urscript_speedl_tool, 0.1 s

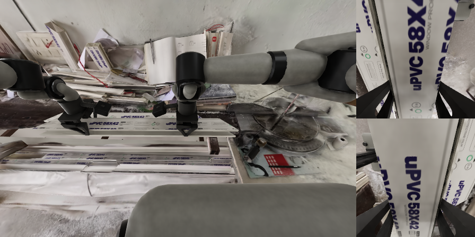R 25 380 323, 0 100 0, 1 0 100, 59. L -331 377 327, 1 100 0, -1 0 -100, 58. Base. Camera 468, -1 72 70, 100 1 0

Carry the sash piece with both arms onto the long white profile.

speedl(in_tool([0.137, 0.125, -0.047, -0.06, 0.00, 0.05]), a=5) # right
rq_move(203) # right
speedl(in_tool([-0.137, -0.142, -0.051, 0.06, -0.01, 0.05]), a=5) # left
rq_move(204) # left
set_base([0.000, 0.000, 0.00])
